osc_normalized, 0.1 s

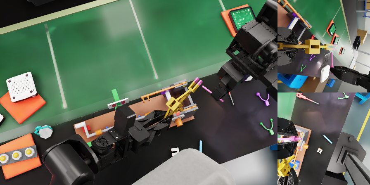R 300 -256 331, -16 16 -97, -32 93 20, 11. L 305 -111 262, 22 -87 -43, -87 -38 31, 8. Camera 153 38 1142, 28 -9 -96, -32 -95 0

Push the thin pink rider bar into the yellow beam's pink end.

[0.006, 0.001, 0.000, 0.000, 0.000, 0.000, 1.00, 0.000, 0.000, 0.000, 0.000, 0.000, 0.000, 1.00]
